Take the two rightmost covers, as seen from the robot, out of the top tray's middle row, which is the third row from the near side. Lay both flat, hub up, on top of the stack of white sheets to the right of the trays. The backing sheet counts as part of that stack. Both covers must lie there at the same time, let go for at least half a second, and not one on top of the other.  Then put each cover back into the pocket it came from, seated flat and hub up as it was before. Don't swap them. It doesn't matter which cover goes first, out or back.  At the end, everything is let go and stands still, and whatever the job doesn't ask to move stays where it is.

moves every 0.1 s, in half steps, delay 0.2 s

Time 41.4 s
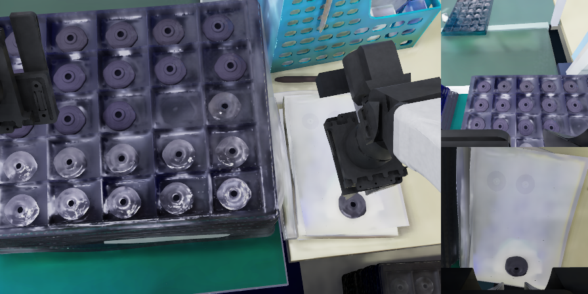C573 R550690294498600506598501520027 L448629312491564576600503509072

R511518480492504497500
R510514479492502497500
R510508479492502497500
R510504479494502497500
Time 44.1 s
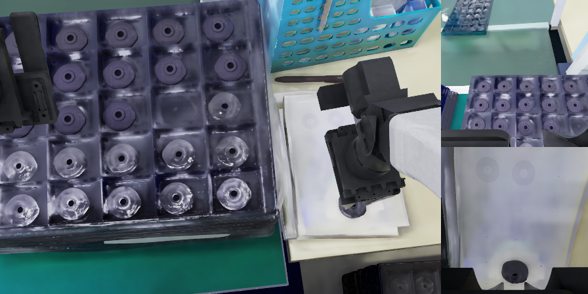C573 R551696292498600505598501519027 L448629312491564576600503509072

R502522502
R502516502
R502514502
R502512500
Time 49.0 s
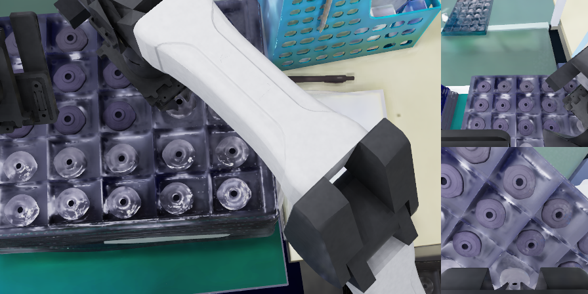C573 R489662318495599515574493567013 L448629312491564576600503509072

R493518493495500495490
R493518493495500495490
R495514491
R493508491496500497490
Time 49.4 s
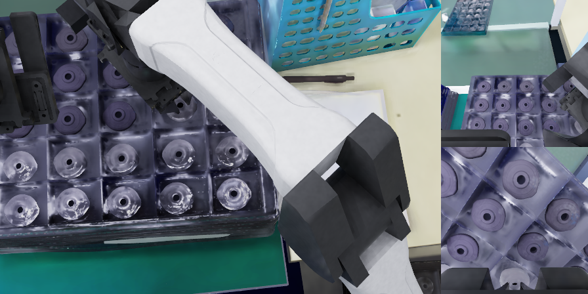C573 R489665318497599513574493567013 L448629312491564576600503509072

R493504493
R493504493
R493504493
R493504493
R493502493
R493502493
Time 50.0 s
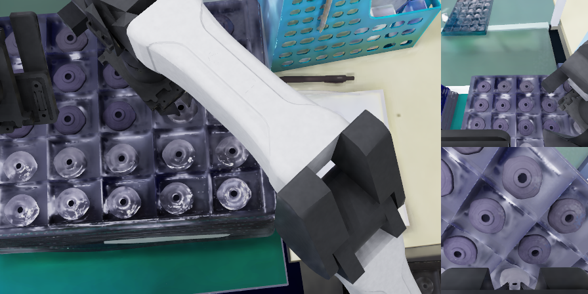C573 R490667318498599512574493567013 L448629312491564576600503509072

R495504493
R497504493
R499502496
R500502498
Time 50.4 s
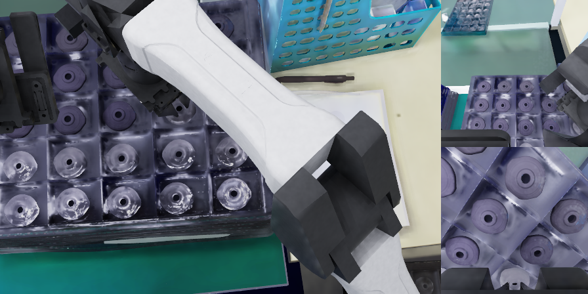C573 R489667317499599512574493567013 L448629312491564576600503509072

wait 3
R502502498500500500514
R502502498500500500514
R502500498500500500514
hold
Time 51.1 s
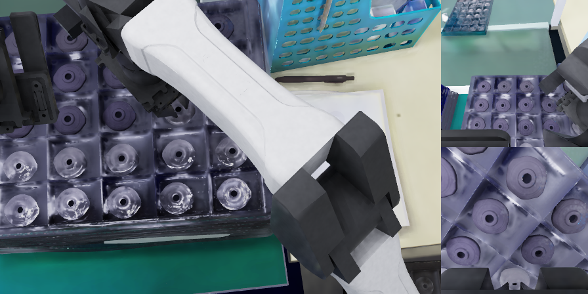C573 R489667317499599512574493567020 L448629312491564576600503509072

R500476502505498505500
R498456502509498508500
R498432502514498512500
R498408502519498517500
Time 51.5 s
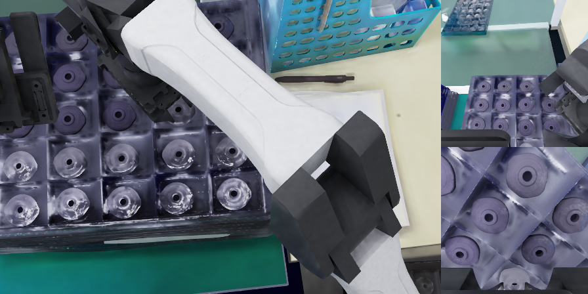C573 R489667317500599512574493567027 L448629312491564576600503509072

R515394484517498517500
R532392467516498515500
R527416470511498510500
R515444484509498508500
R500468498507498507500
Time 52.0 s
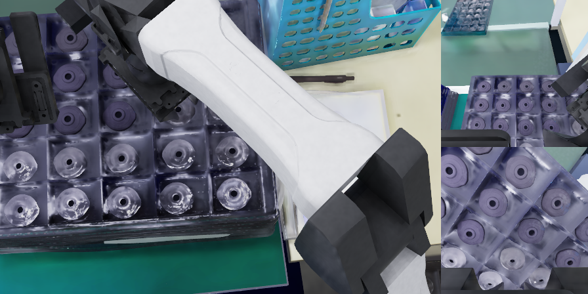C573 R492657314495599516574493567026 L448629312491564576600503509072

R500478498505498505500
R500478498505498505500
R498476500505498505500
R498476500507498505500
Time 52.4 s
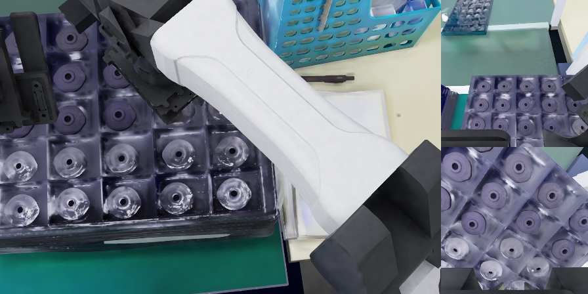C573 R493655313495598517574493567026 L448629312491564576600503509072

R498476502505498505500
R498480502505498505500
R500488502
R500496502
